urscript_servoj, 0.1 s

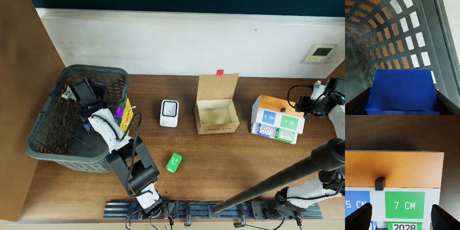R joints -23 92 79 -42 -4 -4, 396 -400 215, 55 -15 -82, -26 -97 0, 60. L joints 36 94 76 -15 16 -48, 421 506 260, 81 25 -53, 58 -34 73, 57. Camera -119 211 940, 54 -3 -84, 0 -100 4
servoj([-0.3980, 1.6126, 1.3735, -0.7391, -0.0700, -0.0673]) # right
rq_move(102) # right
servoj([0.6344, 1.6401, 1.3248, -0.2607, 0.2874, -0.8328]) # left
rq_move(110) # left

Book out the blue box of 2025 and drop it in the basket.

servoj([0.6468, 1.6291, 1.3266, -0.2504, 0.3126, -0.8304]) # left
rq_move(47) # left
